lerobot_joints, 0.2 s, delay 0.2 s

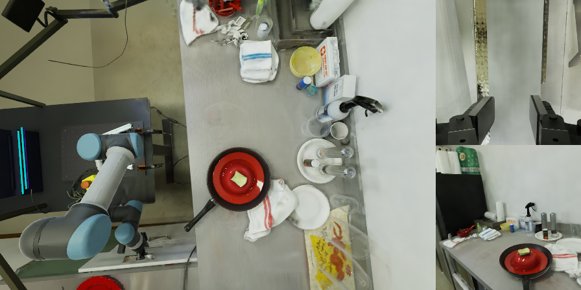R joints -272 -49 132 -211 -88 88, 123 -558 -77, 1 -61 -79, -1 79 -61, 30. Camera 555 -81 1046, 0 6 -100, 100 -7 0
{"j1.pos": -271.9, "j2.pos": -48.6, "j3.pos": 132.3, "j4.pos": -211.3, "j5.pos": -88.2, "j6.pos": 87.9, "grip.pos": 35}

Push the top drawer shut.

{"j1.pos": -271.8, "j2.pos": -46.2, "j3.pos": 128.5, "j4.pos": -212.0, "j5.pos": -88.1, "j6.pos": 88.1, "grip.pos": 36}
